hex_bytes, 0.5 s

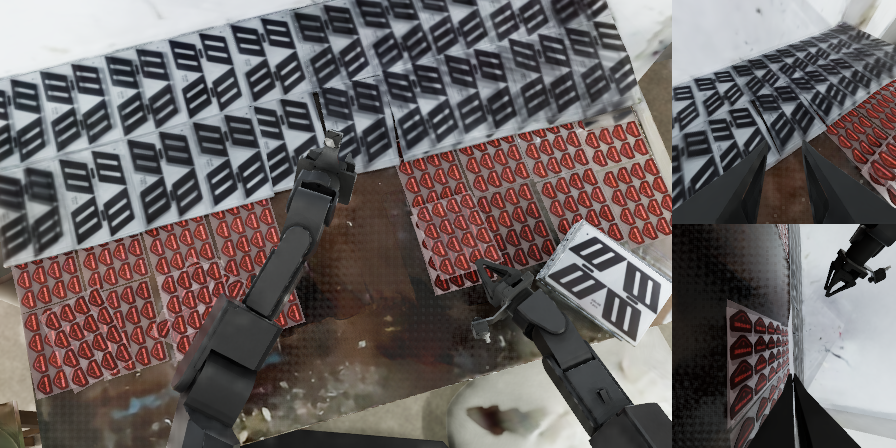R 268 1311 301, -62 25 74, -8 -96 25, 1. L 2 1235 487, 26 58 78, 95 1 -32, 39. Camera 1373, 0 96 28, 100 0 0

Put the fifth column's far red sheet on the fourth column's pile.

83D76F7DC8168147FEFFF800800800800800800987
